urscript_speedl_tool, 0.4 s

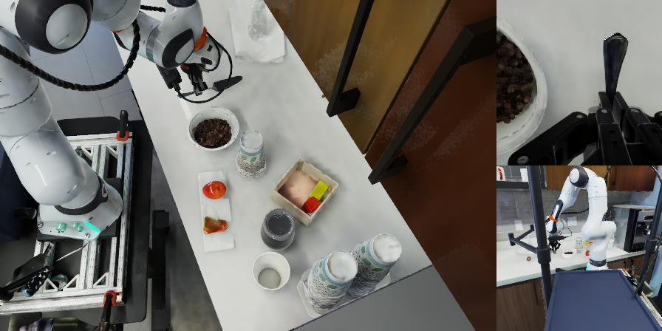R -155 985 754, -1 100 -1, -45 1 89, 9. Camera 1049, 0 89 45, 100 0 0

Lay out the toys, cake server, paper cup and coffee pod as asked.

speedl(in_tool([0.001, 0.000, 0.044, 0.00, 0.01, 0.00]), a=5)
rq_move(255)
